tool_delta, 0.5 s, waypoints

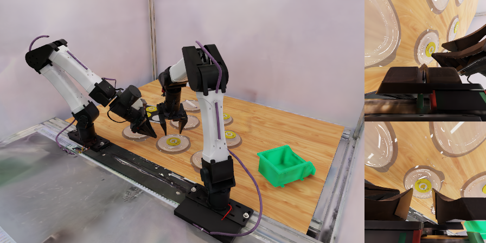R -41 564 941, -9 95 31, 97 1 23, 57. L -115 567 916, 71 67 22, 70 -71 -5, 0. Camera 621, 0 49 87, 100 0 0

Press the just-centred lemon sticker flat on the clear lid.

R495499509500498500473 L500511523490498499500
